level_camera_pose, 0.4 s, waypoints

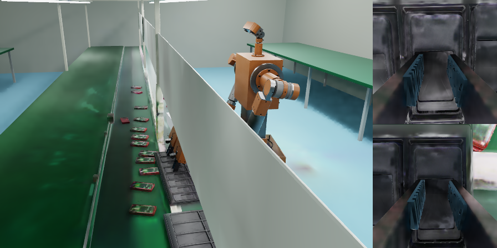R -107 862 1843, -40 91 -7, -20 -1 98, 27. L -62 862 1638, -31 95 -6, -20 0 98, 27. Camera 879, 0 34 94, 100 0 0
R473715711460591493480499598027 L484715659469595494480500598027

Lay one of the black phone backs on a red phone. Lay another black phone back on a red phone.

R473714711460591492480499598038 L484715659469595494480500598038
